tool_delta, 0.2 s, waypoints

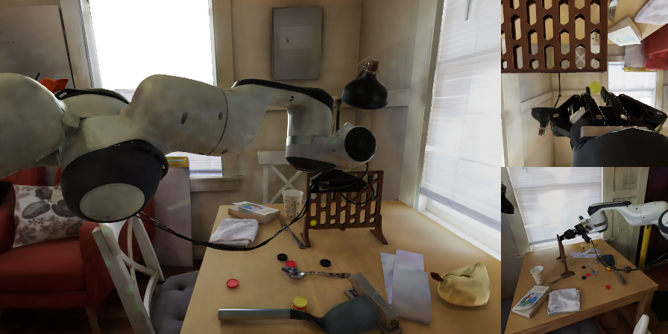R 209 167 824, -1 28 96, -100 0 -1, 31. Camera 458, -1 22 98, 100 3 0

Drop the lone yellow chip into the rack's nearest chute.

R501501500500500500490
